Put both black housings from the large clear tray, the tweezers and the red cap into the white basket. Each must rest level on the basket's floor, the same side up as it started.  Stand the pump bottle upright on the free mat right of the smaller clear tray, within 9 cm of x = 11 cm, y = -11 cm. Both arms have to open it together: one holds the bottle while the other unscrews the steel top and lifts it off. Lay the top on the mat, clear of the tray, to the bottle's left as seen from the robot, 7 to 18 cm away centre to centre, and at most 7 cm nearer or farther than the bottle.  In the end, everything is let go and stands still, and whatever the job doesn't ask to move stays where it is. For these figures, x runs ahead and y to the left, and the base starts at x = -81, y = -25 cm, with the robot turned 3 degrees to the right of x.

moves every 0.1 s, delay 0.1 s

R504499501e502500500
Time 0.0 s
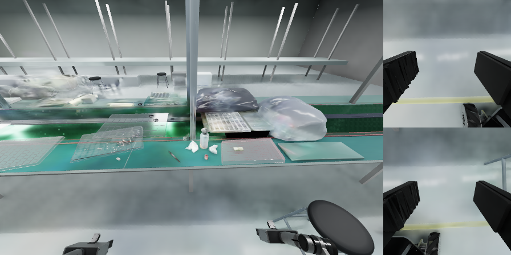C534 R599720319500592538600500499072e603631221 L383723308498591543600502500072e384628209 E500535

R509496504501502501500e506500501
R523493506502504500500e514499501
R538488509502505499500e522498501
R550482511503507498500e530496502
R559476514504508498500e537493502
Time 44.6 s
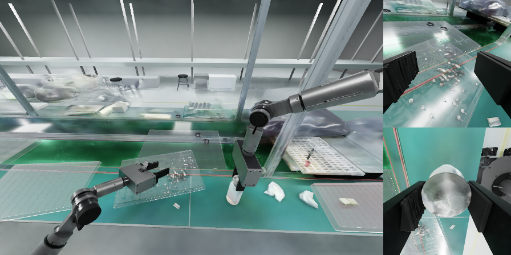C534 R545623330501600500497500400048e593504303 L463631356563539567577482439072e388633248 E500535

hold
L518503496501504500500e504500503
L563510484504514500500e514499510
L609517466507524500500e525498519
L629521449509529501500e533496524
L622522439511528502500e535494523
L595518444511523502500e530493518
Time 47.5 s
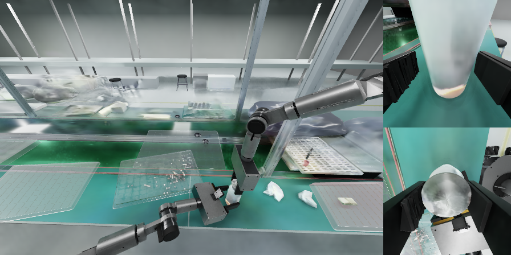C534 R545629330501600500497500400048e591507305 L544649331589531532534499406072e416625268 E500535

L505501502
R501501500e496497498 L505501502
R500501500e496497498 L504500501
L502500500501500500493
L500500500501500500493e497498505
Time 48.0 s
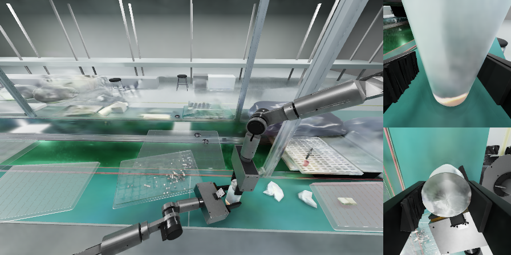C534 R545630330500600499496500400048e590507305 L547649332589531533534499406070e418624269 E500535

L500500500500500500485e497498505
L500500501500500501485
L500499500500500500485
L500499500500500500485
L500500501500500500493
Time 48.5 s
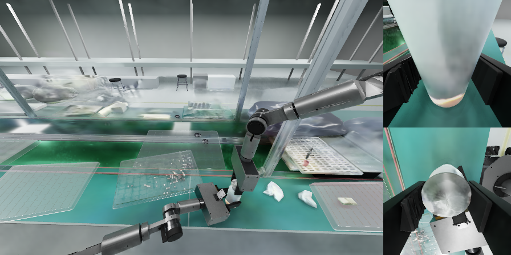C534 R545630330500600500497500400048e590507305 L547649331589531532534499406056e417624270 E500535

L500499501500500500493
R500500500500476500490 L499500500500500500493
R500500500500452500490
R499500499499447501490
R500500499500448500490
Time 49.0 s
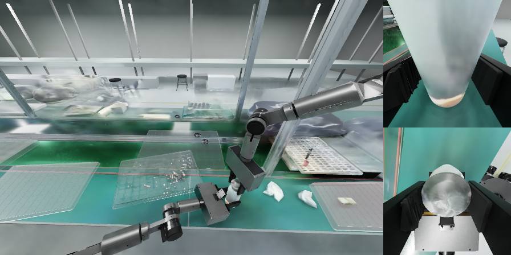C534 R544630330500600500544500410048e593509306 L547649331589531532534500406056e417624270 E500535

R500500500500448500490
R500499500500448500490
R499499500500448501490
R499499500499448500490
R500500500500449500490 Le497498506
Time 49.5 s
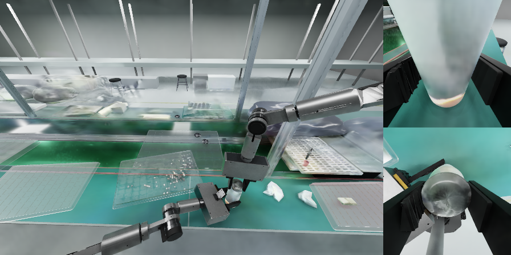C534 R545630330500600500600500494048e599514309 L547649331589531532534500406056e417623271 E500535

R499500500500448501490 Le497498506
R500500500500448500490
R500500500500448500490
R500499500500448500490
R499500500500448500490
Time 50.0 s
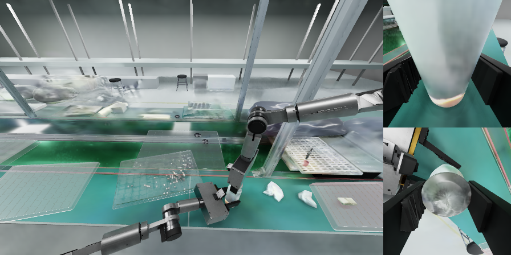C534 R545629331500600500556500583048e603519311 L547649332589531532534500406056e416623272 E500535

R499500499500448500490
R500500499500448500490
R500499500499472500490
R500498500499496500490
R500498500
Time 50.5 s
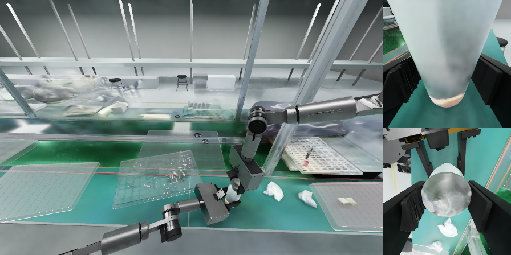C534 R545629331501600500482500598048e605522312 L547649331589531532534500406056e416623272 E500535

R499498500 Le498498505
R499498500 Le497498506
R500498500
R500498500
R500497500
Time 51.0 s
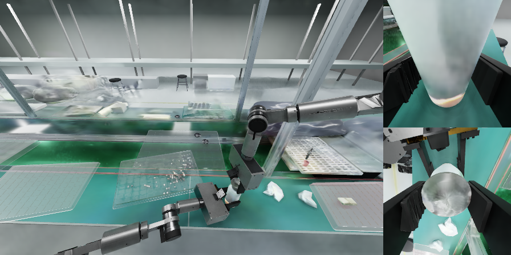C534 R545628331501600500482500598048e605521312 L547649331589531532534500406056e416623273 E500535

R500497500
R500498500
R499498500
hold
hold
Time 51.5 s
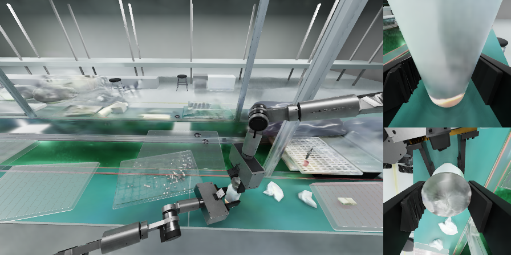C534 R545627331501600500482500598048e606521312 L547649332589531533534500406056e416623273 E500535

hold
hold
R500488500
R500475500
R484474500
R468476498
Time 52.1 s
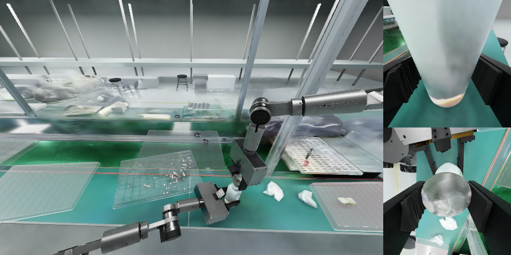C534 R544620331501600499482501598048e605518311 L547649332589531533534500406056e415623273 E500535

R463477497
R463477497
R479488498
R494498499
hold
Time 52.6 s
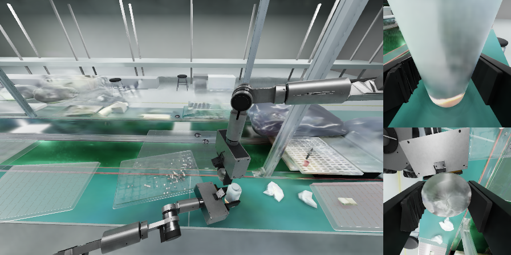C534 R529610329500600499482500598048e594515309 L547649332589531533534500406056e416622273 E500535

hold
hold
L501500500500500500517
L500500500500500500517
hold
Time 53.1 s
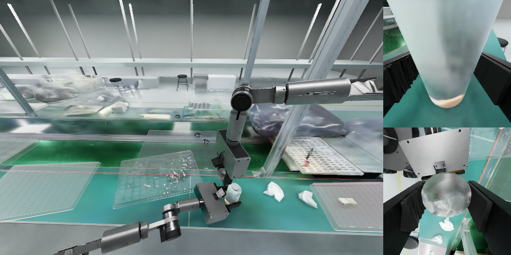C534 R529610329500600499482500598048e594515309 L547649332589531533534500406070e415623273 E500535

hold
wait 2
L482487493
L463474486
L458472499499500502500
L459474513498500505500
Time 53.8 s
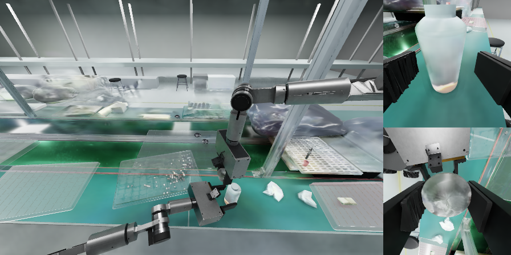C534 R529610329500600499482501598048e594515309 L537642328589532532534500406073e406624274 E500535

L459472518499500505500
L460472518499500504500
L459472519499499505500
L460471518499499505500
L460471518499500504500
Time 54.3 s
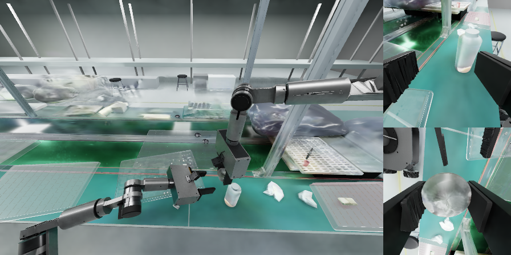C534 R529610329500600499482501598048e594515309 L515628337585542531534500406073e387615287 E500535

L460472518499500505500
L459471519499500505500
L460470519499500504500
L460471518499500505500
L460471518499500505500e479476510
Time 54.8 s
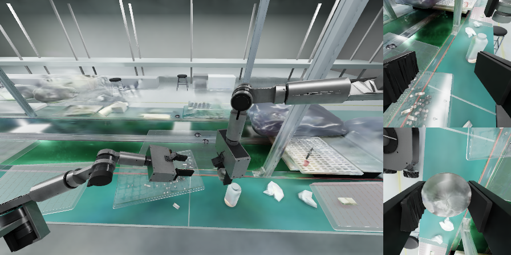C534 R529610329500600499482501598048e594515309 L493613346581551529534499406073e371601297 E500535

L477483511e490489503
L495494504
hold
hold
hold
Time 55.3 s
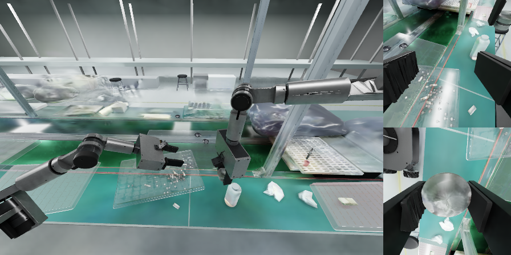C534 R529610329500600499482501598048e592517310 L485606350580553529535500406073e367596299 E500535

R497512502500501500490e494505502
R488543504500502500490e480519508
R481575502500502499490e465535512
R480590497e459545511
R483583491e464545507
R490556490e477531503
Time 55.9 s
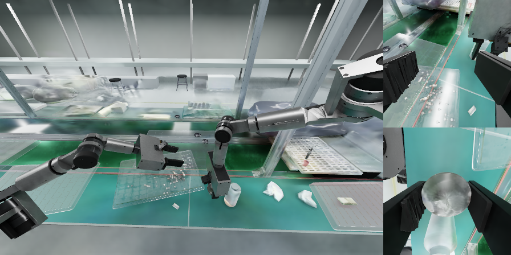C534 R520642330500600500485500599048e581529313 L485606350580553529535500406073e367596299 E500535

R497522494e492512501
R499504498
hold
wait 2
R500506500500500501490
R500512500
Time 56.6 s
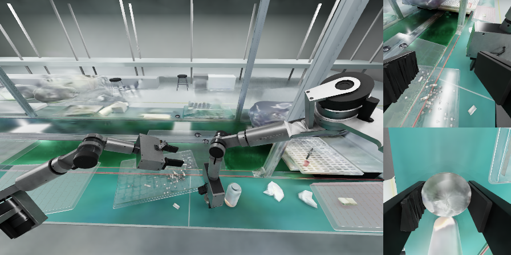C534 R518652328500600500484500599048e575537314 L485606350580553529535500406073e367596299 E500535

R501514500
R500514500500501500490
R500512500
R500506499500500500519
R500502499500500500519
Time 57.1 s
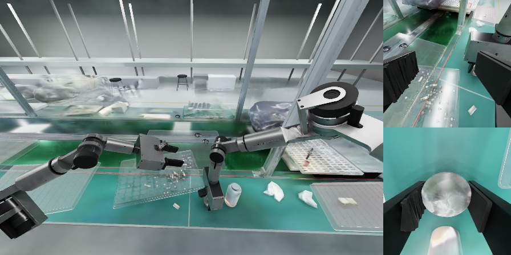C534 R519658328500600500485500599055e574541315 L485606350580553529535500406073e367596299 E500535

R500501500500500500505
hold
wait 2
R500488500
R500477500
R499475500500504501500
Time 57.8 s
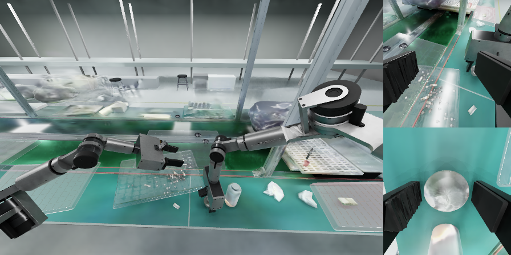C534 R519656328500600500485500599066e575539314 L485606350580553529535500406073e367596299 E500535

R499477501500509502500
R500475499500512502500
R500472497500513502500
R500471494501513502500
R500473490501513502500
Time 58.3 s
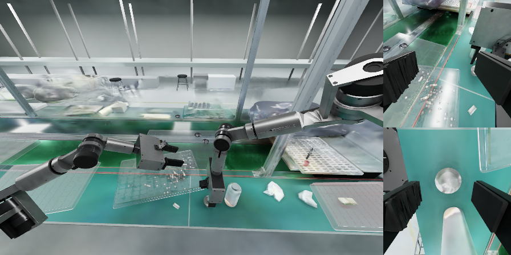C534 R519642326497600500505500600066e579528313 L485606350580553529535500406073e367596299 E500535

R500478486500511502500
R501484484500509502500
R500492491500505501500
R500498499
hold
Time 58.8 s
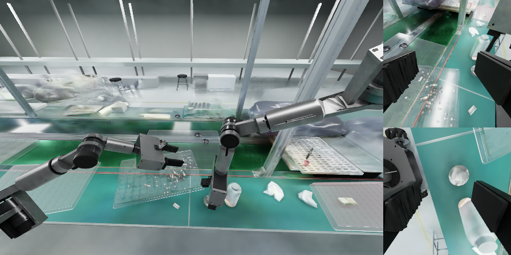C534 R519633320494600501522500598066e582519311 L485606350580553529535500406073e366596299 E500535

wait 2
B505501505
B510502511
B514503516
B517503518
B518503519
B518503520
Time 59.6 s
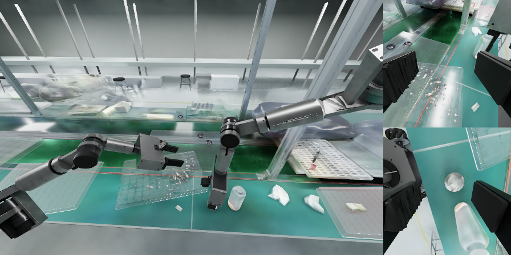C534 R519633320494600501522500598066e582519310 L485606350580553529535500406073e367596299 E500535

B518503520
B518503520
B518503520
B518503520
B518503520
